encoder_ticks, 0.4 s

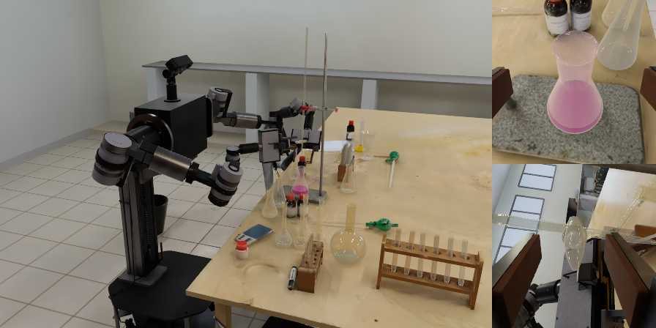R joints -25 109 -1 -85 158 -61 -14, 486 208 272, 74 68 0, 9 -10 -99, 36. L joints 18 45 -29 -98 -112 63 39, 509 287 167, 8 -81 -58, -99 -10 0, 73. Camera 951 -1674 874, -32 88 -34, 94 35 0
1758,3290,2041,1080,3849,1357,1889,36,2249,2557,1718,931,769,2764,2494,73

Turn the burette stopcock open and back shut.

1720,3281,2066,1044,3838,1345,1840,49,2249,2557,1718,931,769,2764,2494,74
